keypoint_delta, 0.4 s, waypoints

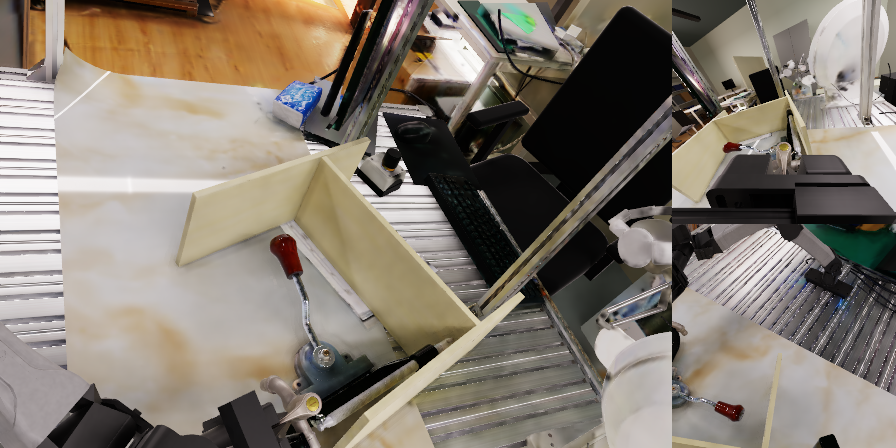R 149 602 278, 78 11 61, 56 30 -77, 6. Camera 765, 25 68 69, 94 -34 0

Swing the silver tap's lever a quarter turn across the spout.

R504494503501497498496492507
